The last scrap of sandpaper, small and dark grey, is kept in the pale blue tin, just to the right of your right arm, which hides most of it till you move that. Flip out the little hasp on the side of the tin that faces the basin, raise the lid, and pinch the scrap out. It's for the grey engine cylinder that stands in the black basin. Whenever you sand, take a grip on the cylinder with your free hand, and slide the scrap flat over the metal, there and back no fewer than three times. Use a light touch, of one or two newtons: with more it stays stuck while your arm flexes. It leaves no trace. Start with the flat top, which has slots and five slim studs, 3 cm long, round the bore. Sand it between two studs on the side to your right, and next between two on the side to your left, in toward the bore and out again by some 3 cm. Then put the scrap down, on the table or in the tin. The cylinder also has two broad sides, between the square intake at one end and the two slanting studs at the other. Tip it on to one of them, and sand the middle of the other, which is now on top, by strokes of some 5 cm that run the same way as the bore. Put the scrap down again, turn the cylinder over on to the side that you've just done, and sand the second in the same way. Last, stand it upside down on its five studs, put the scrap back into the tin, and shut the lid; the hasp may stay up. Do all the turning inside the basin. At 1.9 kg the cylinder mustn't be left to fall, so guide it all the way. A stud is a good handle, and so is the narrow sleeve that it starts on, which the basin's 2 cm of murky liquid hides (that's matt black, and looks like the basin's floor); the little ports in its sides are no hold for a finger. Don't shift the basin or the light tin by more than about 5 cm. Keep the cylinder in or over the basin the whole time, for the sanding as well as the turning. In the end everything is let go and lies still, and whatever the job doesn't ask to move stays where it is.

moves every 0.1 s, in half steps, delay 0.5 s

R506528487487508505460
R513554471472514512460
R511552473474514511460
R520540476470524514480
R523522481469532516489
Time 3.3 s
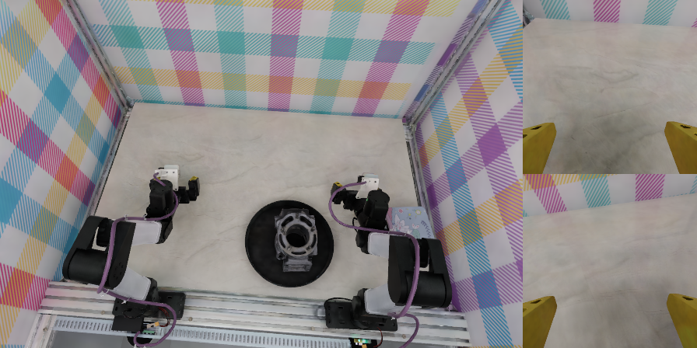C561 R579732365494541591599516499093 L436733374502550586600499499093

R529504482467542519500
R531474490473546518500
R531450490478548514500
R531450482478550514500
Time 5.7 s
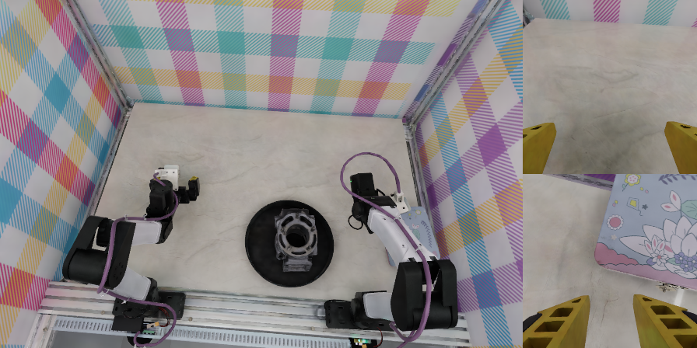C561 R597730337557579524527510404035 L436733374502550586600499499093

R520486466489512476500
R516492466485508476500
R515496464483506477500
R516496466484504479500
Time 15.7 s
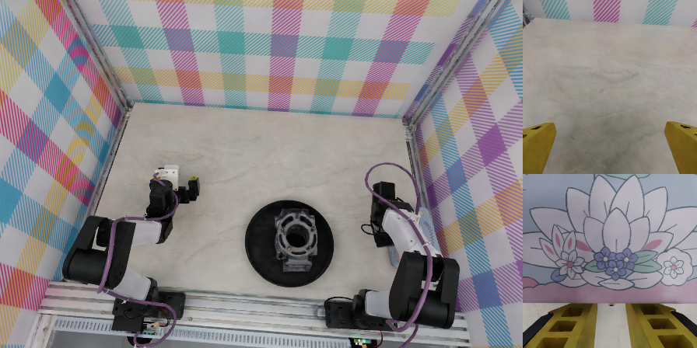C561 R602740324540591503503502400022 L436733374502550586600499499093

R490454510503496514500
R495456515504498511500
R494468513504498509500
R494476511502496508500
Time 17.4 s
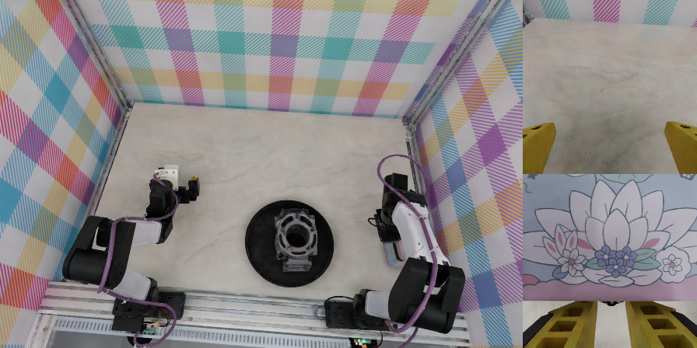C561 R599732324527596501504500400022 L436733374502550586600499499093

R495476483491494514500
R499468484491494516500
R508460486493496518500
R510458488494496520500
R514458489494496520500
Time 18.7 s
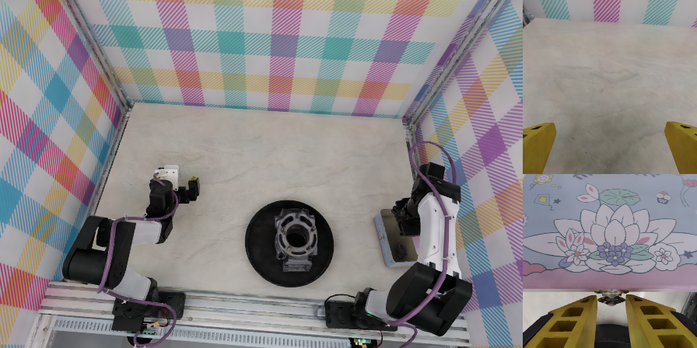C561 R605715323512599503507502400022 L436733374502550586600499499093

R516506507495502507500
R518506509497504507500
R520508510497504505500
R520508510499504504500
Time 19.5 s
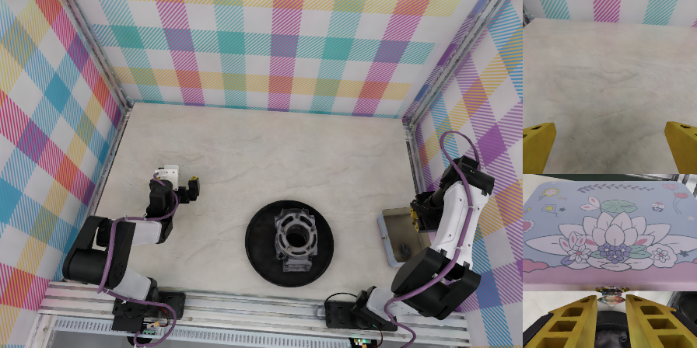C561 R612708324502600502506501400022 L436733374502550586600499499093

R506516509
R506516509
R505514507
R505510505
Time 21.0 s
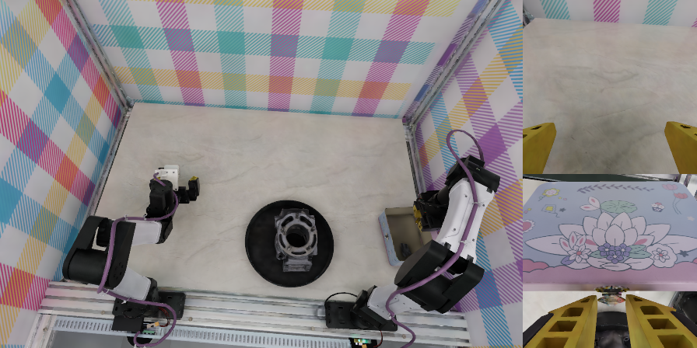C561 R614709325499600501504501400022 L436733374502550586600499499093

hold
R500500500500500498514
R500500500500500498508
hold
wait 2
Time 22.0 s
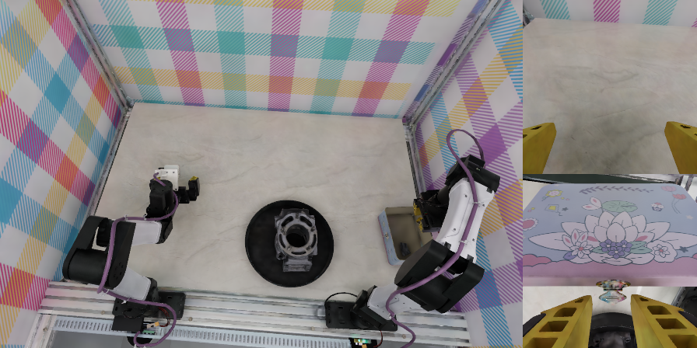C561 R614709325500600502504502400031 L436733374502550586600499499093

R520498510505504473500
R504496509507500464500
R489496504510496459500
R482490501514494455500
R489486504517496452500
R495488507517496450500
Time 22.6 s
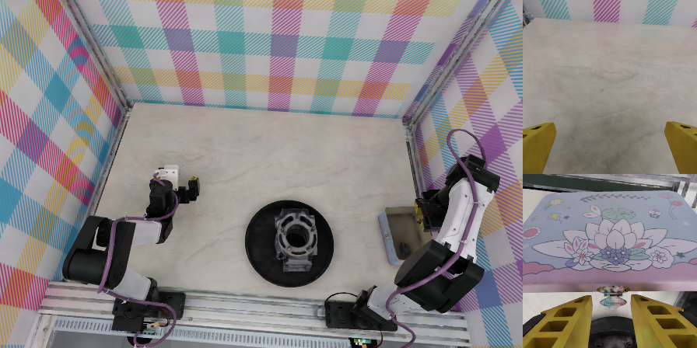C561 R616709326504600502502502400031 L436733374502550586600499499093

R501494506516496448500
R505494505518496448500
R507494505518496446500
R507490507520496445500
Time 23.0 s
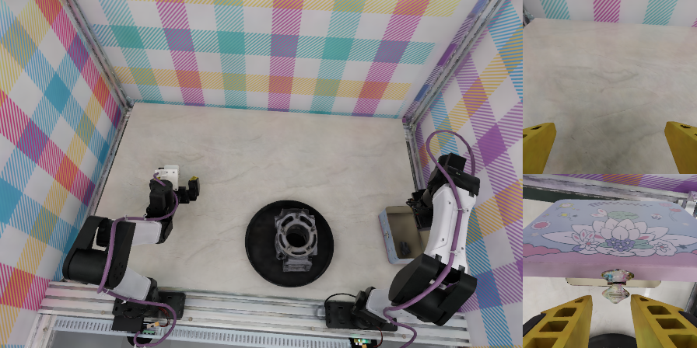C561 R613709327522597505507504400031 L436733374502550586600499499093

R508490511521496443500
R506490511523496442500
R509488513526496444500
R509484517526494444500
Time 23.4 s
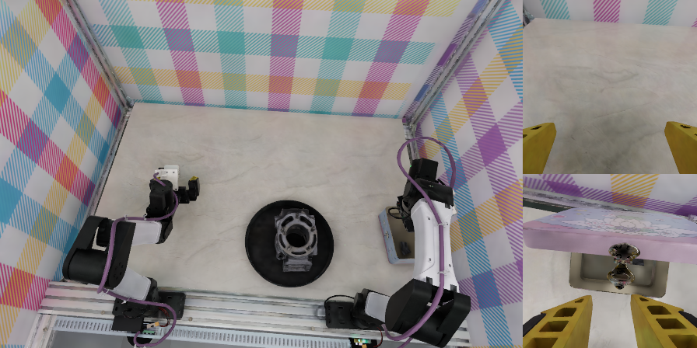C561 R610710327542590513515507401031 L436733374502550586600499499093

R514482518528494444500
R514482520528494444500
R512478520528492444500
R510474522528492444500
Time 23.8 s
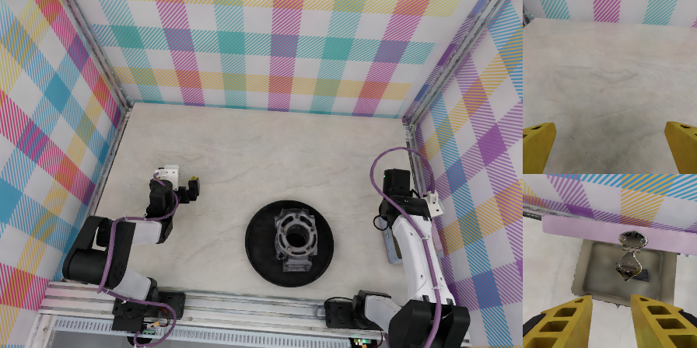C561 R608712328562576522524509403031 L436733374502550586600499499093

R509464525532490443500
R507454527534490444500
R510436522543492447500
R512420518550492452500
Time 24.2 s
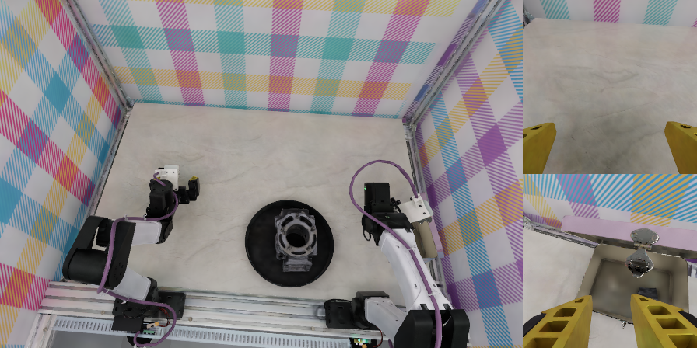C561 R608714330576557532532511406031 L436733374502550586600499499093

R516452501531494461500
R518488486510498469500
R518516478493500477500
R525534471478504480500
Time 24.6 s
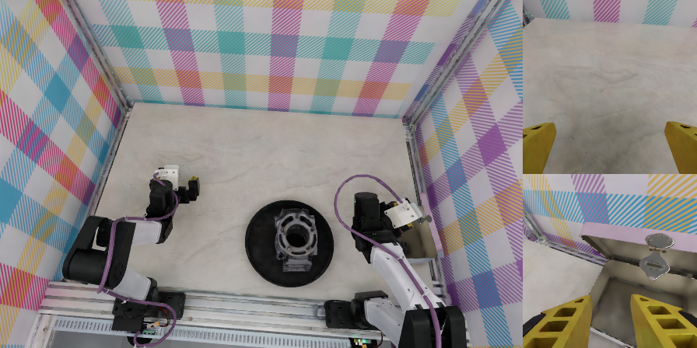C561 R609715333584533543542510410031 L436733374502550586600499499093

R532540465470504483500
R527514472477504488500
R517488482488500492500
R505462495497496496500
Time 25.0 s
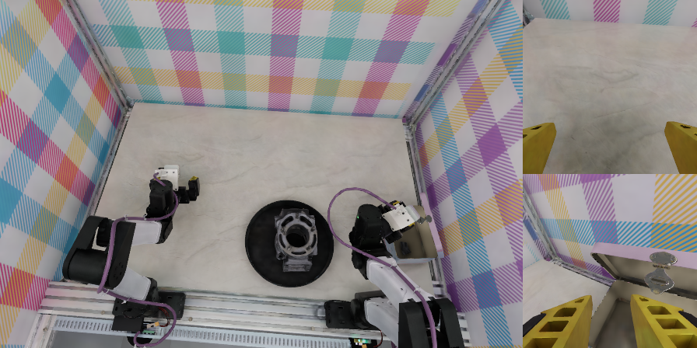C561 R611713334586515549548510413031 L436733374502550586600499499093

R501452496500498498500
R500440502508498498500
R497432507516500499500
R495456507515506501500
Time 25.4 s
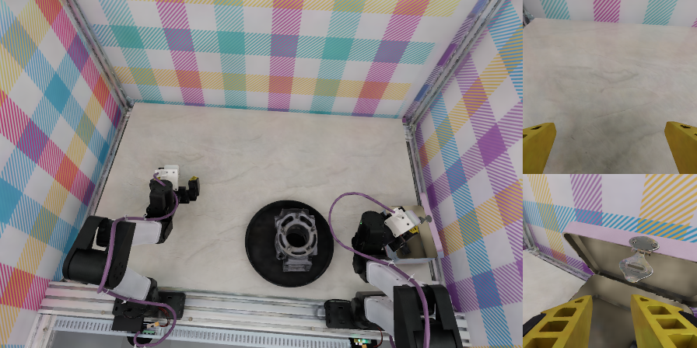C561 R615718329589515544545496411031 L436733374502550586600499499093

R494480509513512504500
R487516527503518507500
R482544542498522511500
R486538533498518509500
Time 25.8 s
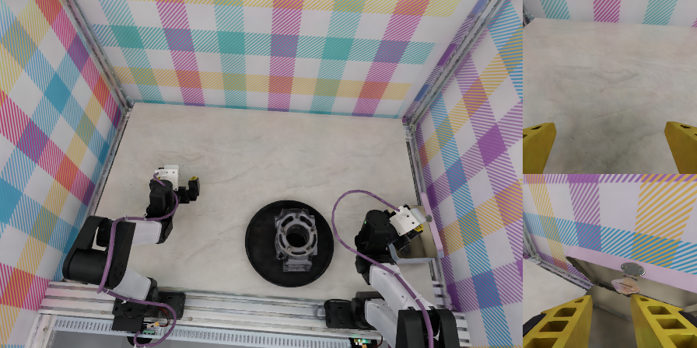C561 R616711329589512544545499410031 L436733374502550586600499499093

R493546528493518507500
R501546524489520508500
R499542527489516506500
R522524520493524505500
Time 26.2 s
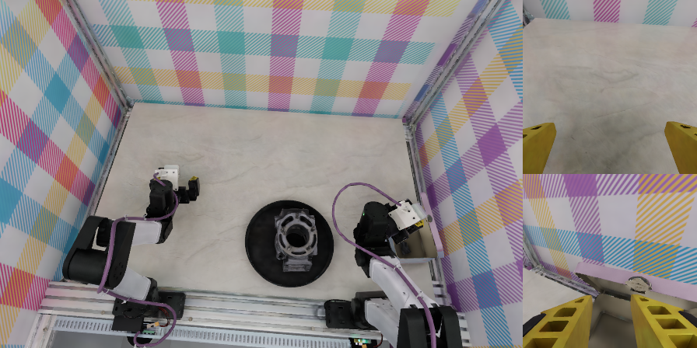C561 R614708333591512540540503408031 L436733374502550586600499499093

R543504510500530502500
R547494511502530502500
R548496505502528498500
R541502500497524496500
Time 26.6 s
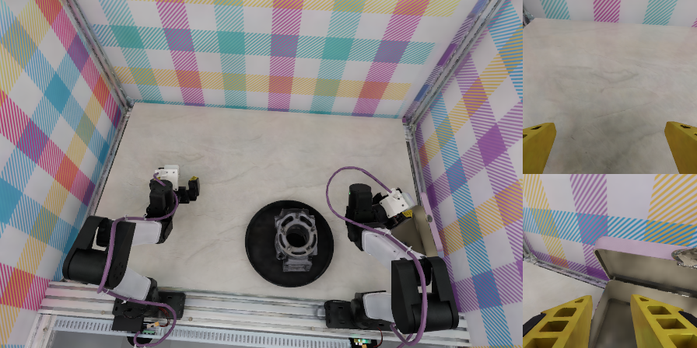C561 R613716341593520532533499405031 L436733374502550586600499499093

R534502497497522496500
R532502496497518496500
R527500495497514494500
R527500493495512495500
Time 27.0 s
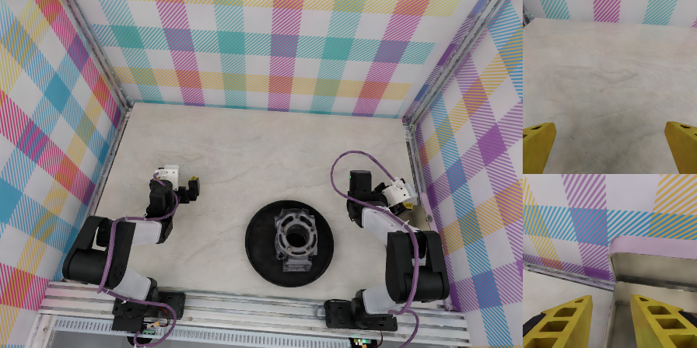C561 R617718346595523521521502402031 L436733374502550586600499499093

R524500495495510495500
R524500495495510495500
R523502493495510495500
R519502492495508495500
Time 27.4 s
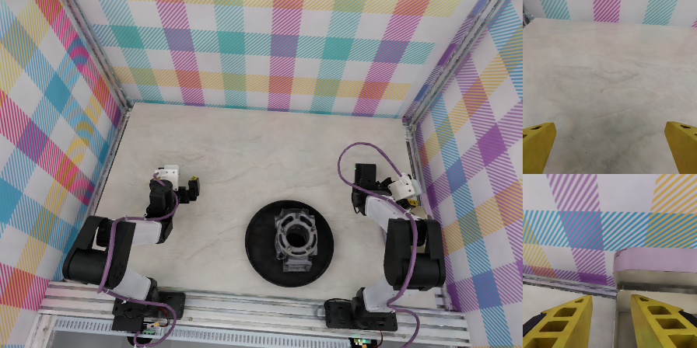C561 R622718348596524513513503401031 L436733374502551586600499499093

R516500489495506495500
R512498489495506495500
R512498489497504494500
R511498492495504495500
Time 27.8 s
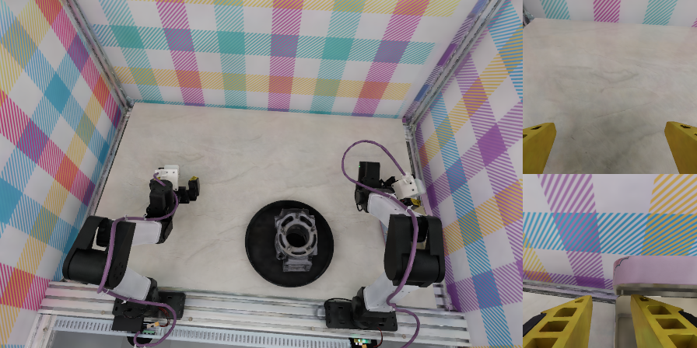C561 R625719348597524510509503400031 L436733374502551586600499499093

R509498492495504495500
R508500490495504495500
R508500490495504495500
R506500491495504497500
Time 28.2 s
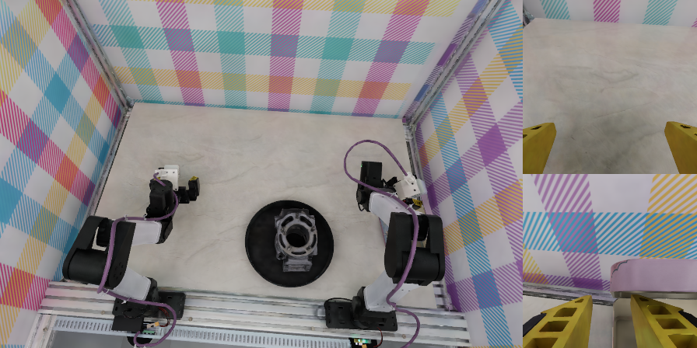C561 R626719348597524508508502400031 L436733374502551586600499499093

R504502491495502497500
R501504494
R501506496
R499508496
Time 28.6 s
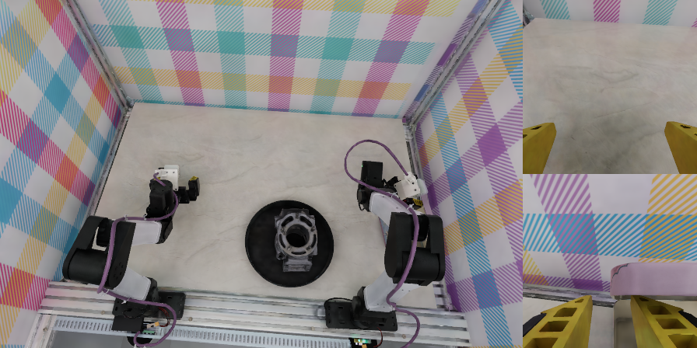C561 R627719348597523508507503400031 L436733374502551586600499499093

R499508496
R499504496
hold
hold
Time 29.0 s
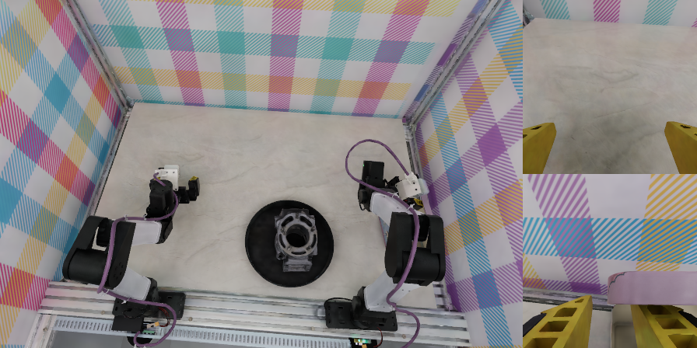C561 R627718348597521507506502400031 L436733374502551586600499499093

hold
hold
R504498501501500504495
R508496500502500508495
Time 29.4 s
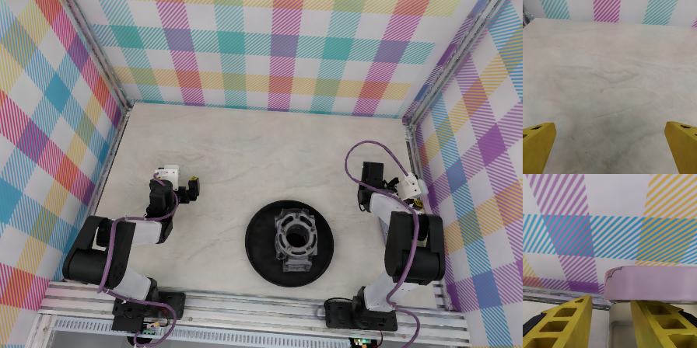C561 R627719347597521506506500400031 L436733374502551586600499499093

R507496503502500508490
R503496504502498508490
R497504507498496519490
R497512505494494530491
R501510506494494540492
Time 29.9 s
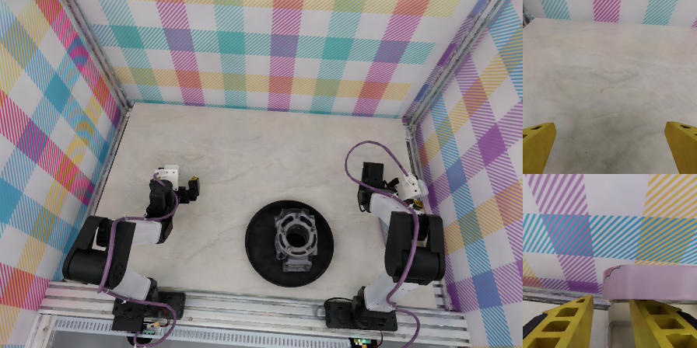C561 R628719346598521506506500400028 L436733374502551586600499499093

R503506504496494544494
R503500504497494549495
R503494504501494555500
R505490503500494561500
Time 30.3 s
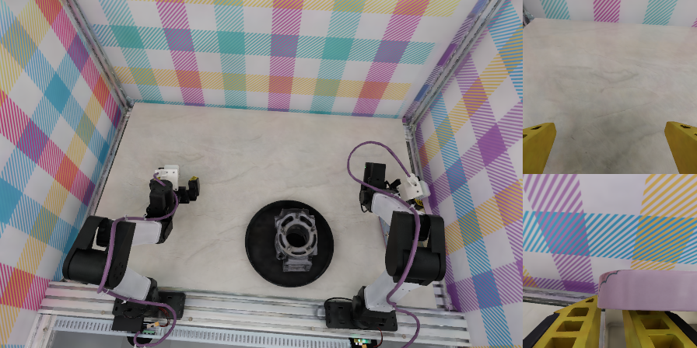C561 R629720346597524504505498400014 L436733374502551586600499499093

R504490501498494565500
R505490503498496565500
R503490504500494565500
R503490506499494559500
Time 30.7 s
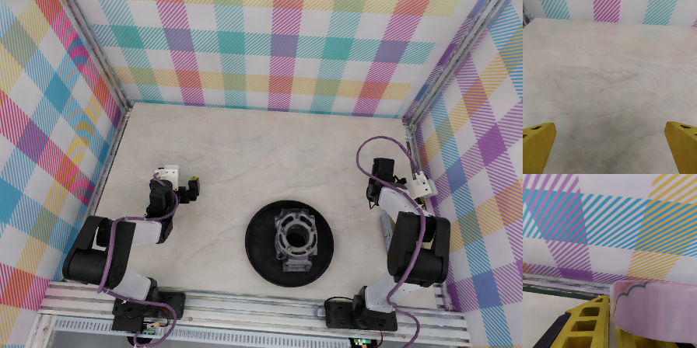C561 R631722346592540503506495400002 L436733374502551586600499499093

R503496506498494551500
R495502505495492540500
R493504505496492533500
R493498505497492529500
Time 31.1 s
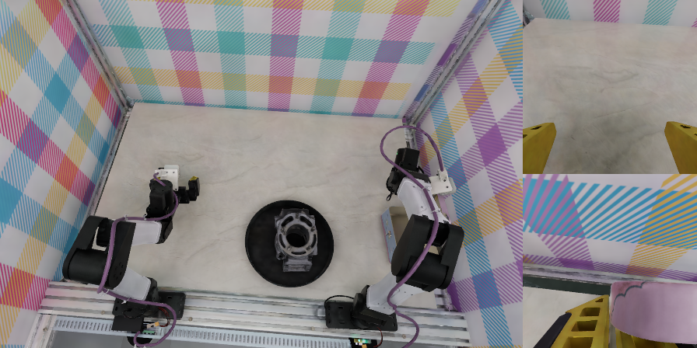C561 R636720346578563502504498400002 L436733374502551586600499499093

R498494509499494525500
R500488510500496520500
R500488512501496516500
R502486512503498514500
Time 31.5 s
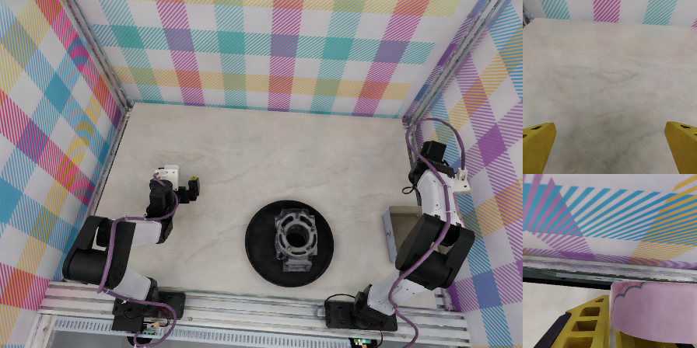C561 R639719346563577502503500400002 L436733374502551586600499499093

R502486510502498512500
R500486508502496510500
R494486509502496508500
R492486510501496506500
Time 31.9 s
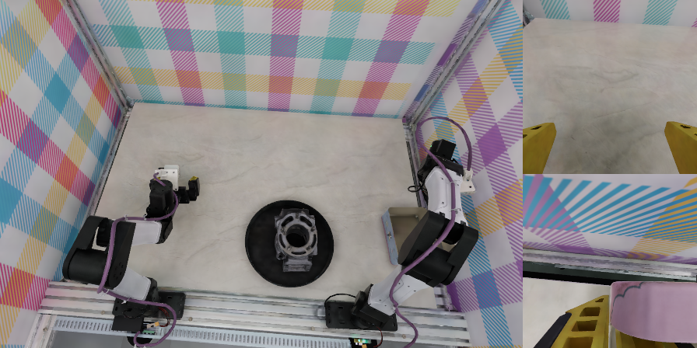C561 R640720346556583502503500400002 L436733374502551586600499499093

R492486510501496506500
R492486510501496506500
R493490507503496506500
R495494505
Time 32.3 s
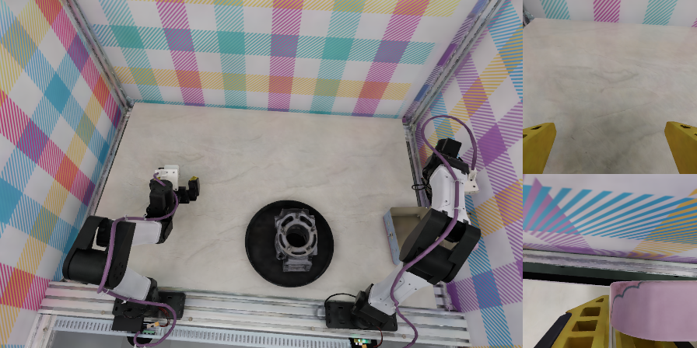C561 R642720347554584501502500400002 L436733374502551586600499499093

R494500501
R498498500
hold
hold
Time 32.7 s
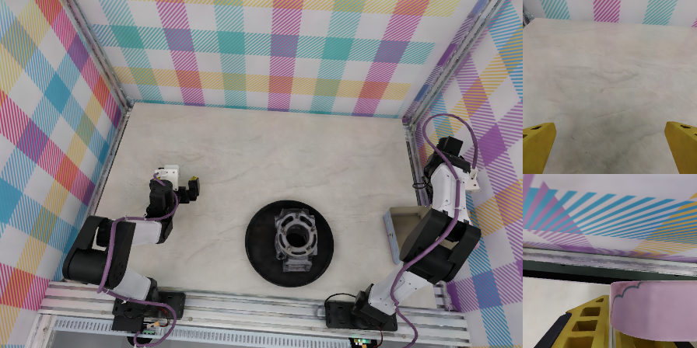C561 R641718347552585502503501400002 L436733374502551586600499499093

hold
hold
hold
hold
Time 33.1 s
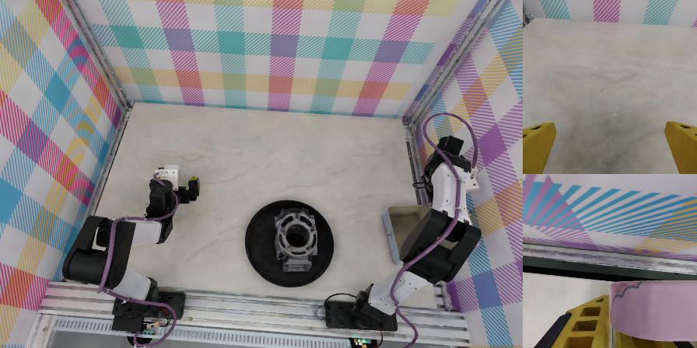C561 R641718348551586503504501400002 L436733374502551586600499499093

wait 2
R496498501500500502500
R491500498499500504500
R487502498500500508500
R485506499500500510500
R484508499500500510500
R484510499500502510500
R485512499498502511500
R487512498500502510500
R490514500500502508500
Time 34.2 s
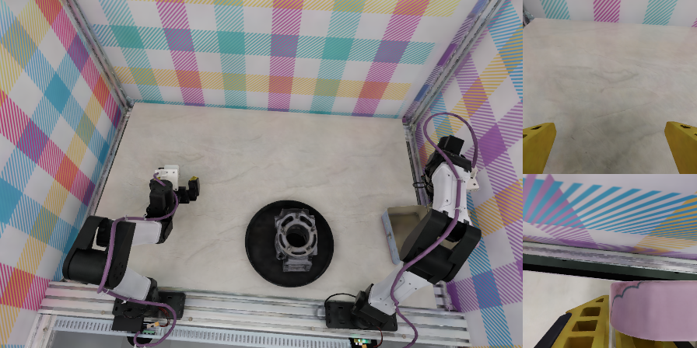C561 R640718348549587503505501400002 L436733374502551586600499499093

R489516498498502509500
R493516497497504507500
R493516497497504505500
R496514499
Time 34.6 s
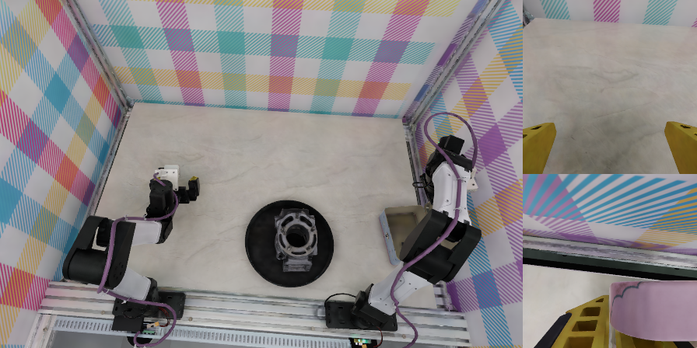C561 R638718348546589504505501400002 L436733374502551586600499499093

R496514499
R496514499
R495514497
R496510499
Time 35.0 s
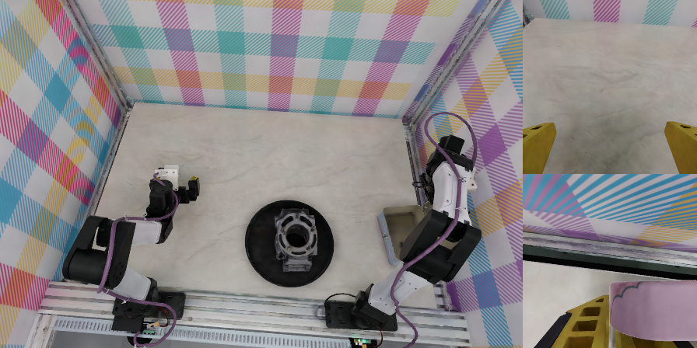C561 R637718348544589504506502400002 L436733374502551586600499499093

R496506499
R498504498
hold
hold
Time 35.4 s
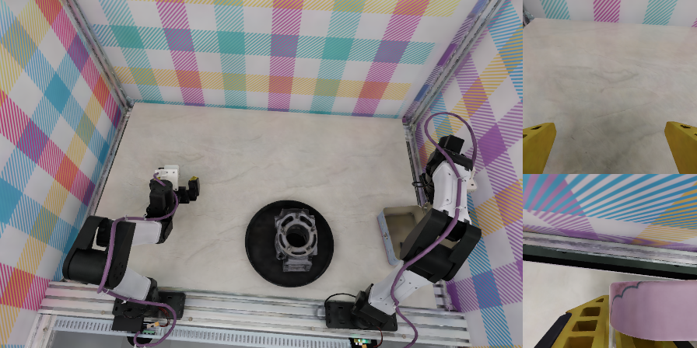C561 R637719348544590503505501400002 L436733374502551586600499499093

hold
R498502500500498502540 L506522487489502496460
R498502500500498500540 L511544473476504490460
R496496501500498500527 L540548484468510482460
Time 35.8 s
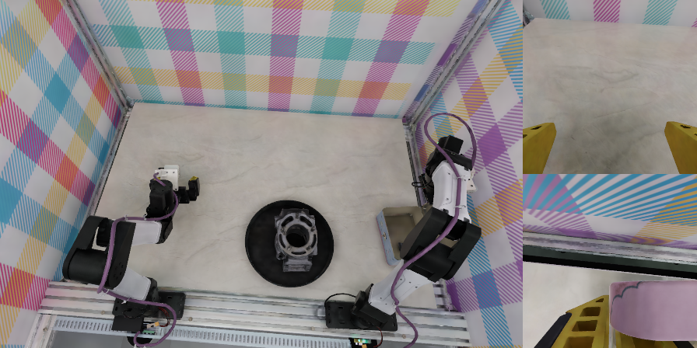C561 R637720348543590502504500400002 L436733374502551586600499499093

R492492502500500500505 L567542497463516477470
R494492499 L569526507471516477480
R488480500 L582520511469518476494
R482468503 L588526501462518475500
R483466505 L575526496465514478500
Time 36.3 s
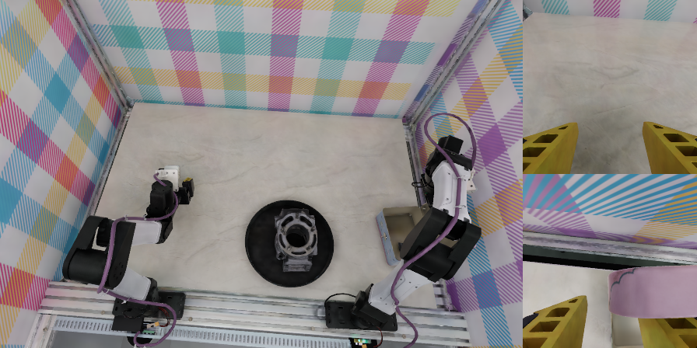C561 R637720347543590502504500400040 L437735373502554584600498499049

R484472501502484502500 L582522490463516477500
R485482495497470507500 L584524482457516476500
R487482494499470506500 L570524484464512481500
R483484487498462509500 L577518477462514481500
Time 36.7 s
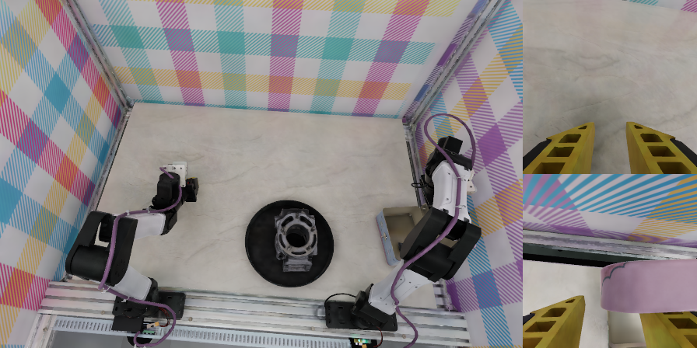C561 R636720346542591500504498400043 L446737375513563577599488493025

R483484477496456511500 L581520468455514480500
R487484476498464509500 L568518472460512483500
R487484474498458509500 L575510467458510482500
R482488471498452511500 L577512458452510483500
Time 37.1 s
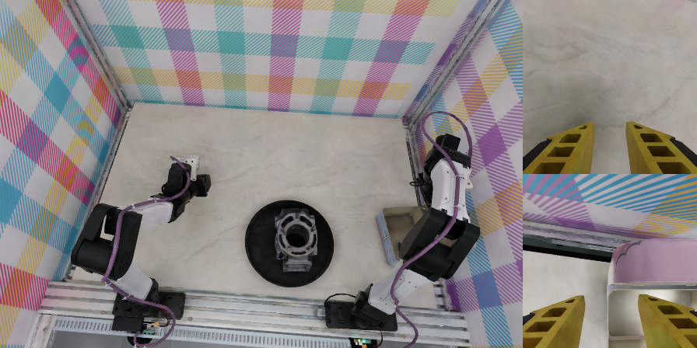C561 R634719347540592501510497401043 L457738377525570566596476488025

R485488474500460508500 L564512461458510486500
R485486474502458508500 L568508454454510484500
R483488477503452507500 L569506444450508485500
R484488479503460506500 L560508452457508488500
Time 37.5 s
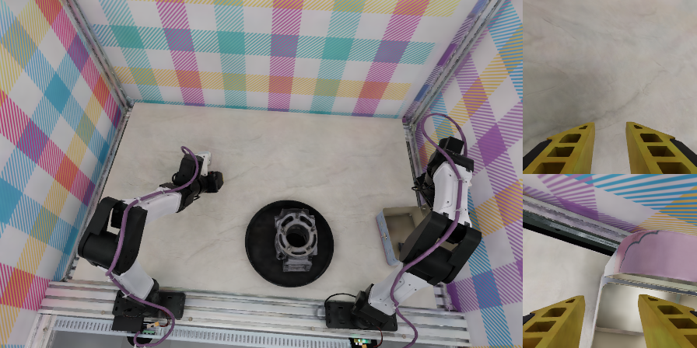C561 R632719345534594504527494404043 L468737377535576555593467486025

R486486480505456505500 L565500445453508489500
R482486481507450507500 L565500436447508490500
R484488483507458505500 L552502445454506493500
R484488483509456504500 L559496436451506491500
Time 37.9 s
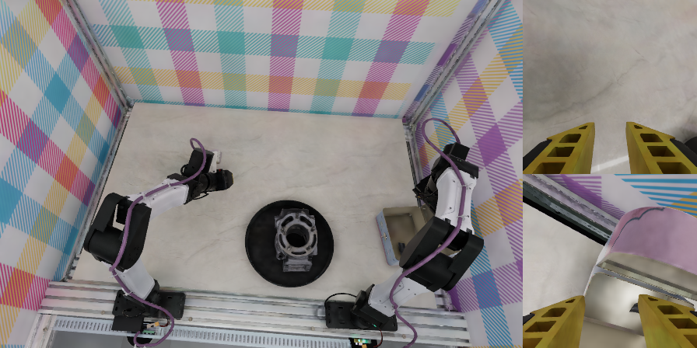C561 R630720341528596506545493411044 L477736374543581541590458489025

R481488485511450504500 L557494426447506492500
R483488487511458504500 L549496437454506495500
R484486489513454502500 L554490430452506493500
R482486489515450501500 L556488424446504494500
